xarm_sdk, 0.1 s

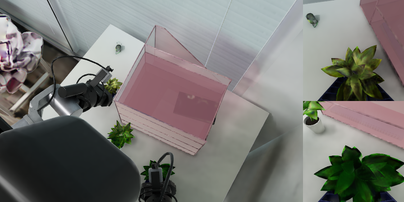R 223 -58 22, 52 50 -69, 70 -71 1, 32. L 367 281 22, 68 -5 -73, -8 -100 0, 33. Camera 123 -117 1068, 27 22 -94, 63 -78 0
right.set_servo_cartesian([223.5, -57.8, 21.7, 179.4, -46.4, 44.9])
right.set_gripper_position(261)
left.set_servo_cartesian([367.0, 281.4, 21.5, -179.9, -43.1, -4.5])
left.set_gripper_position(267)

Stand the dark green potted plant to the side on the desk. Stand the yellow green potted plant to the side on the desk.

right.set_servo_cartesian([220.0, -64.7, 33.1, 179.5, -46.1, 44.8])
right.set_gripper_position(0)
left.set_servo_cartesian([364.5, 287.1, 34.1, -179.9, -43.1, -4.5])
left.set_gripper_position(0)
